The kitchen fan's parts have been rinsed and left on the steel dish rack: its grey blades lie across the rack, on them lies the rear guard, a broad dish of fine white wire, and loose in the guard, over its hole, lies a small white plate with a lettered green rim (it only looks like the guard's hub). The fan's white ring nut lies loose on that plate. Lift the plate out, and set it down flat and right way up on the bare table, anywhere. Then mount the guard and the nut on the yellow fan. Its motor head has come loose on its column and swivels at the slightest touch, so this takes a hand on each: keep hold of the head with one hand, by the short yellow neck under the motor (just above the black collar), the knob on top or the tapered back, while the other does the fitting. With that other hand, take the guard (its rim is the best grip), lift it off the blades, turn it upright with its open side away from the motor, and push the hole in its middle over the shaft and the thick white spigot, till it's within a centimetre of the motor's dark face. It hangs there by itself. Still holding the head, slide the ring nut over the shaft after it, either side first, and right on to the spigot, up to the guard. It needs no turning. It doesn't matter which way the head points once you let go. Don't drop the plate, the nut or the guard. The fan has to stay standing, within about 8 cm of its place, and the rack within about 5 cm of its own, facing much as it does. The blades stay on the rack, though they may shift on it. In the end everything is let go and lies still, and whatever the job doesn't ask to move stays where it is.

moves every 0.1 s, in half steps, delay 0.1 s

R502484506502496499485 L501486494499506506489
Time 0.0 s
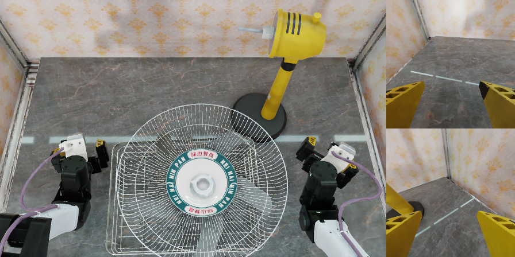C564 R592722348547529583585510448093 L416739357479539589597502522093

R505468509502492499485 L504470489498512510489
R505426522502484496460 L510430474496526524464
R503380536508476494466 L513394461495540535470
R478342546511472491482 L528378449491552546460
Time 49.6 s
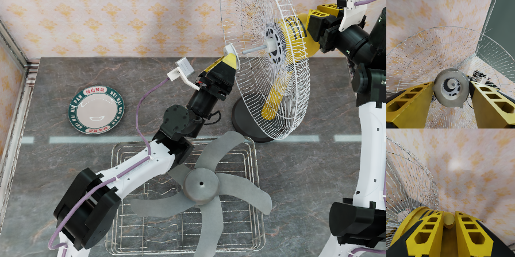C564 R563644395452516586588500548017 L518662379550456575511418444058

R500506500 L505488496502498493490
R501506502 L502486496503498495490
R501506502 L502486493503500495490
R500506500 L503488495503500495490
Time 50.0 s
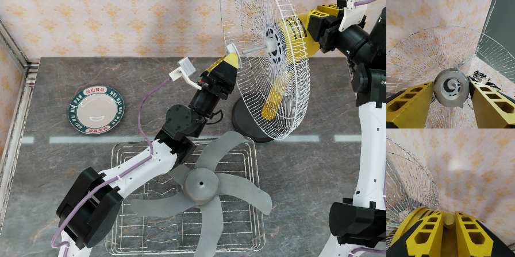C564 R563644395452516586588500548017 L519662379549456575511418444058

R501506502 L503488495503500495490
R500506500 L503490495503500495490
R500506500 L501492494
R500506500 L497494497
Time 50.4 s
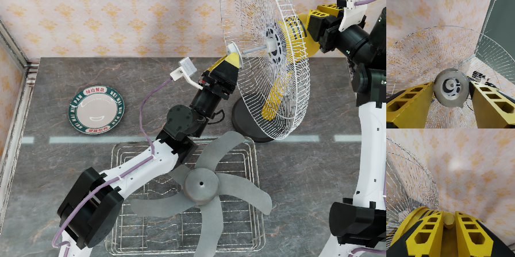C564 R563644395452516586588500548017 L520661379549455575510418444058

R500506500 L497496500
R501506502
R501506502
R500506500
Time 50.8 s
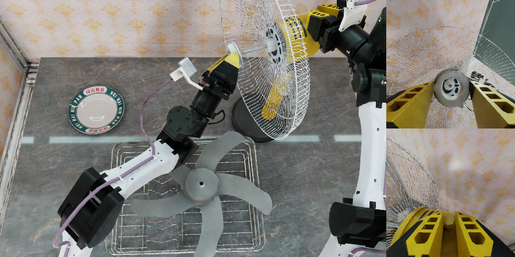C564 R563644395452516586588500548017 L520660379548453574509418443058

R500506500
R501506502
R501506502 L501502502
R500506500 L505504503
R500506500 L508504504
R500506500 L511506504
R500506500 L511506501
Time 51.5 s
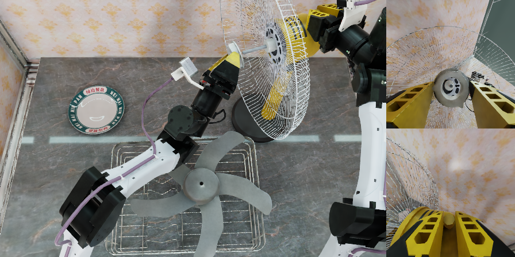C564 R563644395452516586588500548017 L520661379548453574509418443058

R501506502 L513504500
R501506502 L516504500
R500506500 L516502500
R500506500 L517506502
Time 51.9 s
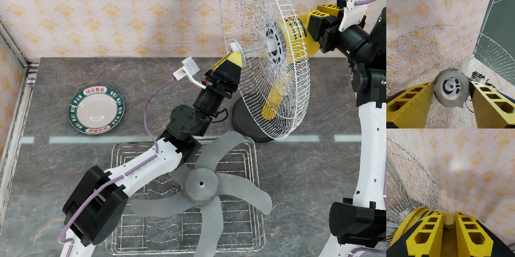C564 R563644395452516586588500548017 L521661380547452574508419442058

R500506500 L518508503
R501506502 L521510504
R500506500 L522512505
R500506500 L525512505497500505490
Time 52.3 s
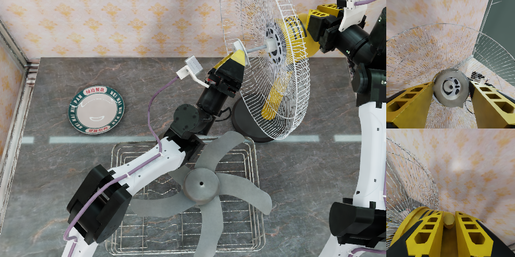C564 R563644395452516586588500548017 L523660380547451574507419442058

R501506502 L526514507497500505490
R501506502 L528516509495498507490
R500506500 L530520509495498509490
R500506500 L532524510493498511490
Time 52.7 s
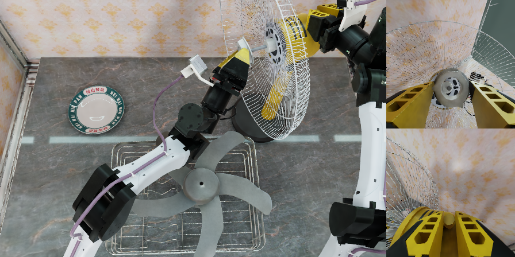C564 R563644395452516586588500548017 L526659381546449573505420441058

R501506502 L532524510493498511490
R501506502 L530526512493498511490
R501506502 L530526512494498512490
R500506500 L530526512494498512490
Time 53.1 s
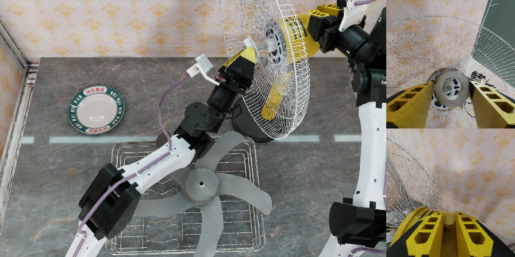C564 R563644395452516586588500548017 L529659382546449573504419441058

R500506500 L529524510494498512490
R501506502 L526522510494498512490
R500506500 L526522510494498512490
R500506500 L525522508494498512490
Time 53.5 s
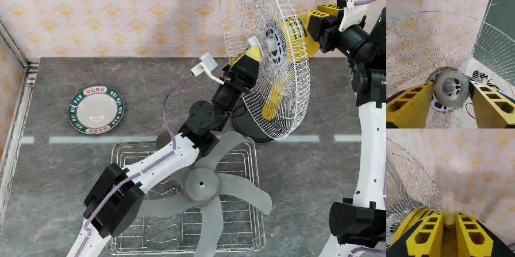C564 R563644395452516586588500548017 L531659382546449573505419441058

R501506502 L525524508494498512490
R501506502 L525526508494498512490
R500506500 L522522508494498512490
R500506500 L520522509494498512490
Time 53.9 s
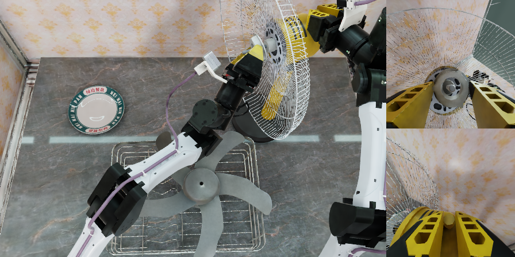C564 R563644395452516586588500548017 L533659383546449573505419441058

R501506502 L519522508494498512490
R500506500 L519522508494498512490
R500506500 L521524506494500512490
R501506502 L521524506494500512490
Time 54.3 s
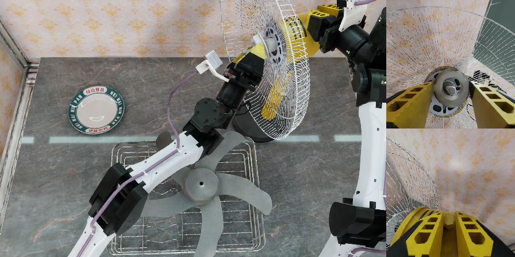C564 R563644395452516586588500548017 L534659384546449573505419441058

R501506502 L521524506494500512490
R501506502 L519522505494498512490
R501506502 L517522505494498512490
R500506500 L517524505496500511490
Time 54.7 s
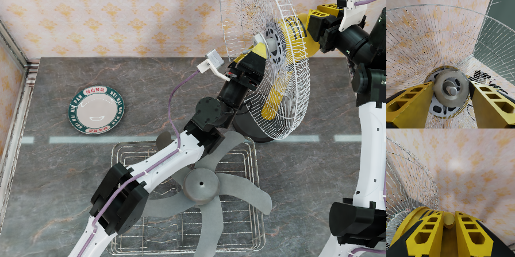C564 R563644395452516586588500548017 L535659384546450573505419441058

R500506500 L515524506496500511490
R500506500 L514524504496498511490
R501506502 L511520504495498509490
R500506500 L508514501498500507490
